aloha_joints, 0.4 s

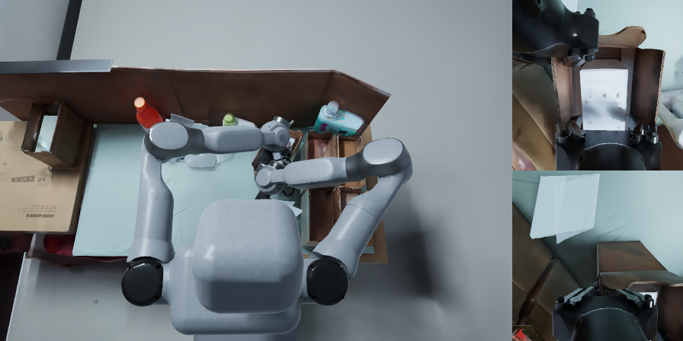R joints -148 -55 84 118 -23 -33 -66, 397 -149 129, 32 -19 -93, 51 86 0, 3. L joints 150 90 -96 -76 28 -32 50, 500 -144 146, 20 -11 -97, 48 88 0, 74. Camera -4 -40 1395, 32 -1 -95, -1 -100 1
[2.611, 1.574, -1.673, -1.325, 0.493, -0.566, 0.865, 0.84, -2.581, -0.960, 1.460, 2.057, -0.406, -0.580, -1.151, 0.03]

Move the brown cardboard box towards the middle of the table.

[2.528, 1.540, -1.735, -1.381, 0.402, -0.605, 0.943, 0.38, -2.581, -0.961, 1.463, 2.057, -0.407, -0.580, -1.148, 0.00]
